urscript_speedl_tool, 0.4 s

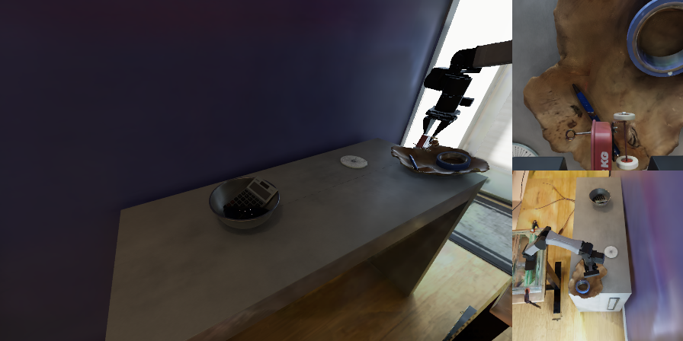R 599 296 690, -2 100 6, 59 6 -80, 17. Camera 431, -2 51 86, 100 3 0

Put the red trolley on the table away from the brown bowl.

speedl(in_tool([0.002, 0.000, 0.004, -0.01, 0.00, 0.00]), a=5)
rq_move(255)
